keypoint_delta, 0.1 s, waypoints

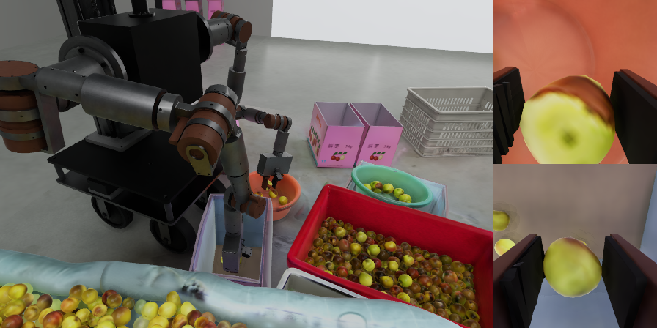R -38 795 605, 0 100 1, -9 1 -100, 34. L 97 808 1018, -21 96 -21, -80 -29 -52, 45. Base. Camera 952, 0 56 83, 100 0 0

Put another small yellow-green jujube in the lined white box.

R496523502504500491509498503 L486517503502501505493499500 B500500500
